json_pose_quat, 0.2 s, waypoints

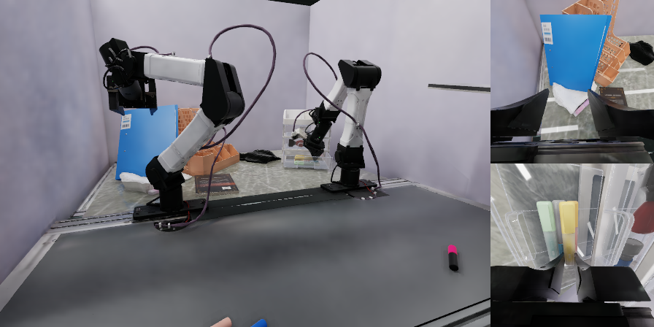R 318 -368 52, 51 13 -85, 79 -46 41, 22. L 229 390 281, 95 -7 -30, -7 -100 0, 86. Camera -677 316 307, 92 -31 -24, -32 -95 0
{"right": {"position": [0.318, -0.368, 0.052], "rotation": [0.086, 0.813, 0.513, 0.261], "gripper": 0.022}, "left": {"position": [0.229, 0.390, 0.281], "rotation": [0.020, 0.807, -0.028, 0.590], "gripper": 0.086}}

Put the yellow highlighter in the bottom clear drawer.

{"right": {"position": [0.320, -0.368, 0.054], "rotation": [0.088, 0.813, 0.513, 0.261], "gripper": 0.000}, "left": {"position": [0.229, 0.390, 0.280], "gripper": 0.087}}
